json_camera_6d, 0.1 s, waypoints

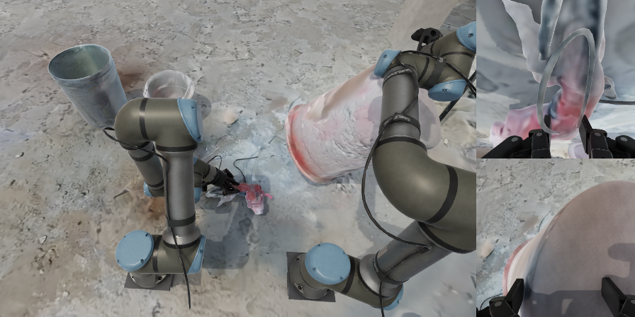R 560 -309 949, -12 -1 99, 97 20 12, 88. L -7 142 1237, 64 41 65, -7 -81 58, 35. Camera 1195, 2 -57 -82
{"right": {"position": [0.560, -0.309, 0.949], "rotation": [0.200, -0.980, 0.010, 0.973, 0.200, 0.118], "gripper": 0.088}, "left": {"position": [-0.007, 0.142, 1.237], "rotation": [-0.763, 0.415, 0.495, -0.069, -0.814, 0.576], "gripper": 0.035}}

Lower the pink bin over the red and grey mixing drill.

{"right": {"position": [0.574, -0.303, 0.951], "rotation": [0.210, -0.978, 0.018, 0.967, 0.210, 0.143], "gripper": 0.088}, "left": {"position": [-0.006, 0.141, 1.237], "rotation": [-0.764, 0.413, 0.495, -0.068, -0.815, 0.575], "gripper": 0.000}}
